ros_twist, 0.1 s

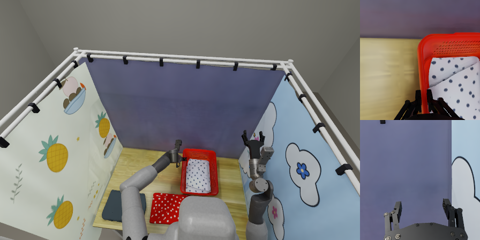R 518 -256 586, 95 0 31, 0 -100 0, 72. L 609 96 106, 44 -23 -87, 0 -97 26, 10. Camera -81 79 1283, 68 5 -73, 9 -100 2

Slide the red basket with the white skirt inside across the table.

right_twist: {linear: {x: 0.000, y: 0.000, z: 0.000}, angular: {x: 0.00, y: 0.00, z: 0.00}}
right_gripper: {position: 0.072}
left_twist: {linear: {x: 0.000, y: 0.022, z: 0.000}, angular: {x: 0.00, y: 0.00, z: 0.00}}
left_gripper: {position: 0.000}
